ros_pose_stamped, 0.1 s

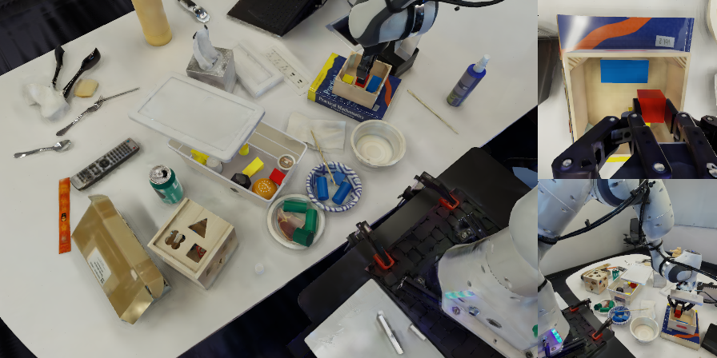R 541 -274 116, -2 1 -100, -39 92 2, 29. Camera 151 400 896, 35 -28 -89, -63 -78 0
pose: {position: {x: 0.5413, y: -0.2738, z: 0.1165}, orientation: {x: 0.197, y: -0.980, z: -0.007, w: 0.010}}
gripper: {position: 0.0288}

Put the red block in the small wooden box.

pose: {position: {x: 0.5485, y: -0.2778, z: 0.0976}, orientation: {x: 0.197, y: -0.980, z: 0.000, w: 0.002}}
gripper: {position: 0.0000}
